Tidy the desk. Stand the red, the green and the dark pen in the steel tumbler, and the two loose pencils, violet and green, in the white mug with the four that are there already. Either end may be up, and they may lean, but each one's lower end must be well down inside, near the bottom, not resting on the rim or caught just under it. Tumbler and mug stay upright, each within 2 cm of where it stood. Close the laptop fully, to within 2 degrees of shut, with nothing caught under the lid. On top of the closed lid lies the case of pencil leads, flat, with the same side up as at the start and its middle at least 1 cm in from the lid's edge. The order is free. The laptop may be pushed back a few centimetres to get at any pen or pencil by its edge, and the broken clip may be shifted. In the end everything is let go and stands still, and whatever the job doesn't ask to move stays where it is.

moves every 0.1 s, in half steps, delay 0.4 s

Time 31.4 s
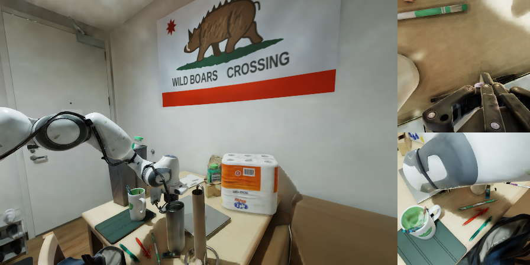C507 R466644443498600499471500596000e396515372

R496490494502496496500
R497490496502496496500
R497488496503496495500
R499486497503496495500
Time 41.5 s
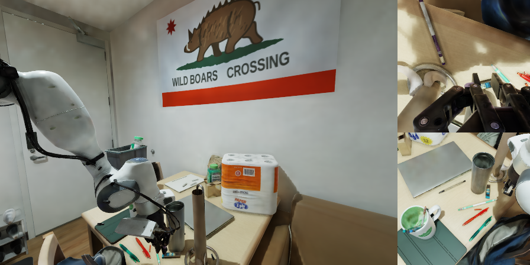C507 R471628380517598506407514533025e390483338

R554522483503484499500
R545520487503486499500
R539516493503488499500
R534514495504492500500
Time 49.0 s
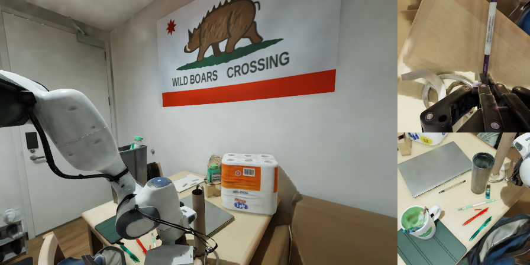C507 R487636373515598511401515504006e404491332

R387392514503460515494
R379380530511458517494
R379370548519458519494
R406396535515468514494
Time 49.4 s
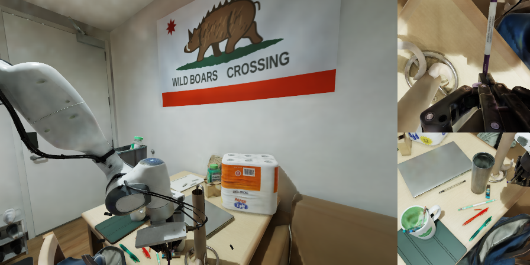C507 R474623375508599509402509485006e392481328

R409396541520468515494
R407396553527468518494
R400388572534466522494
R402380585539466525494
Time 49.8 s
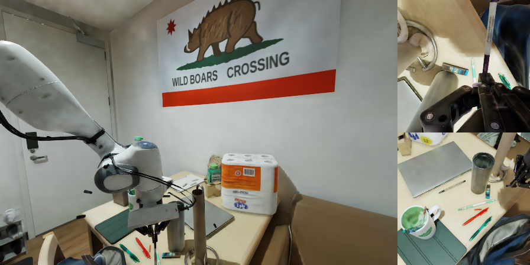C507 R461609382498599516405503468006e381475325

R408374596543466526494
R412374605544466527494
R415378612546468528494
R417384617548468529494
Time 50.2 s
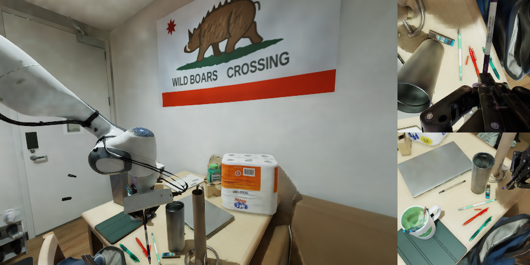C507 R450597390486595527410499457006e371472324

R418390620548468529494
R425402615543468529494
R433412609540470527494
R442424600536472525494
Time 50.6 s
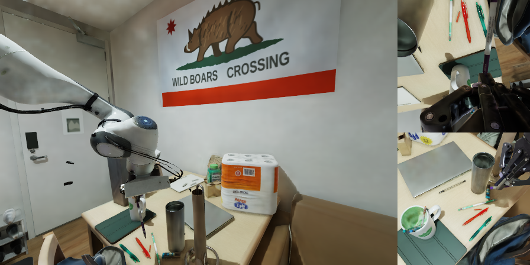C507 R439583403469585542416496446006e368471324

R444430600536474525494
R443432601536474525494
R443432601536474525494
R444434604536472525494
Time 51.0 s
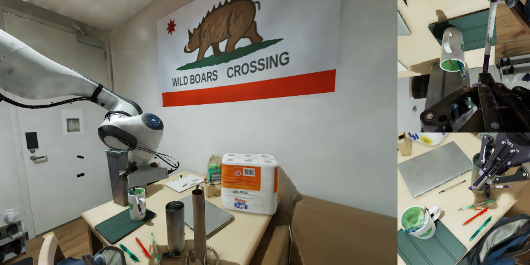C507 R430573416454573550423495437006e370471325

R443434606536472525494
R445434607536472525494
R447436608535474527494
R447438608535474527494
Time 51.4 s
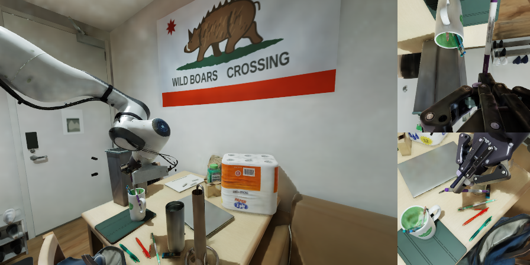C507 R424569428442561553429494430006e377474328

R454442593533476524494
R459446584531478523494
R461448579529478522494
R463446576530480520494
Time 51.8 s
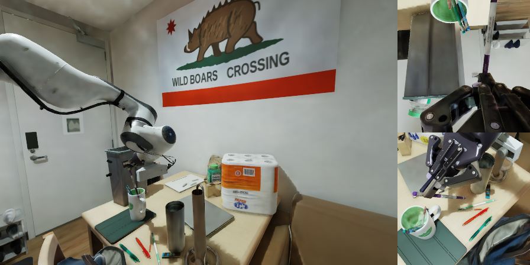C507 R417566441431549553437494423006e385478332

R463446576528480519494
R466446570527482518494
R468446562525482517494
R472446555523484516494
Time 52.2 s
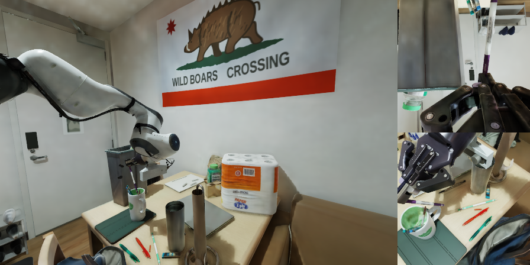C507 R412565452422537551443494418006e394485338

R479444541522488514494
R480444535520490513494
R480442530519490512494
R480442530519490512494
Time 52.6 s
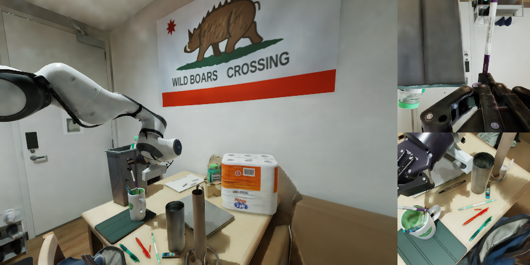C507 R409566458418531548448494415006e398490342

R477442531519490512494
R477444531519490512494
R477444531517490511494
R481444524516492508494
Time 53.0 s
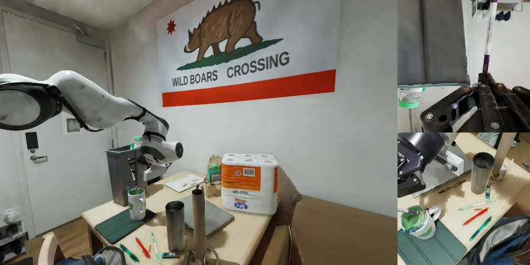C507 R409566462416527547450495414006e401493344

R484442519516492508494
R485442512514492507494
R486442511514494507494
R484442510514494507494
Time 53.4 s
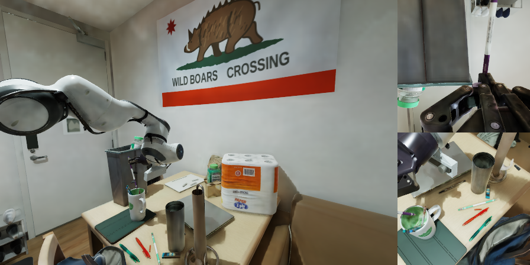C507 R407566465415525546451495413006e402496346

R484442510514494507494
R487452507512494504494
R491470504508496502494
R496486500
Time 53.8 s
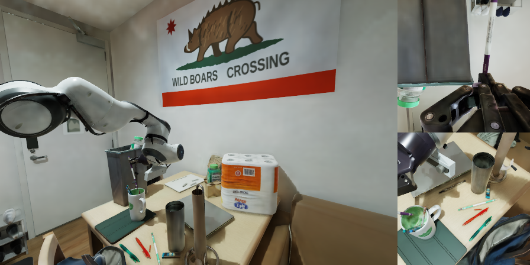C507 R407565465414523546452496412006e403496346

R498496499
hold
hold
R499504497
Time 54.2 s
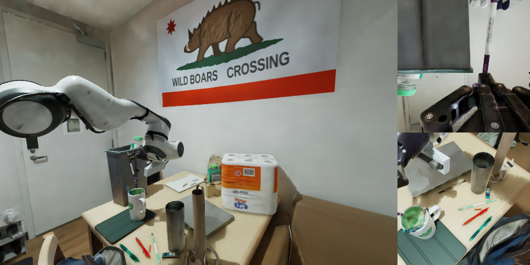C507 R406558466413519545454499411006e403496346

R499504497
R499504497
R499504497
R499504497
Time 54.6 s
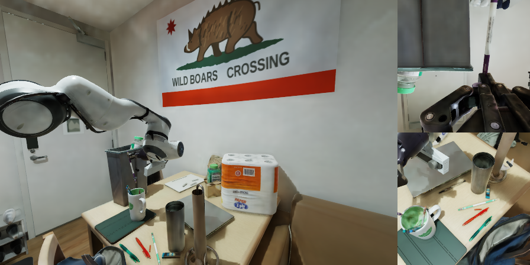C507 R405558466413519545454499411006e403496346

R499504497
hold
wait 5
R505528498
R509558496
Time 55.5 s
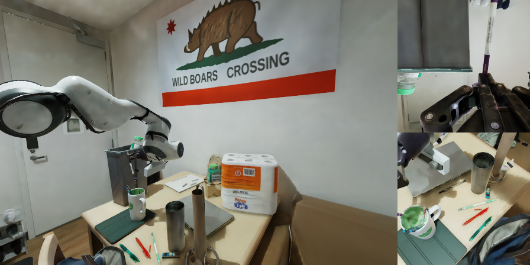C507 R405559466413519545454499411006e403497346

R508556497
R512574499
R514586503
R513578505
R515586506
R517590506
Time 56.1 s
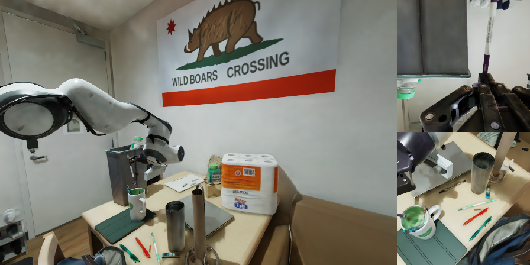C507 R406565465413518545454499411006e404498347

R516578508
R518576509
R519570512
R519566512499500493494
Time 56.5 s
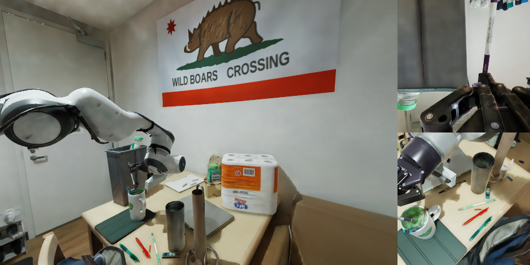C507 R407575463413517546453498412006e407503348

R519560512499498493494
R516552513
R514544512
R513536514
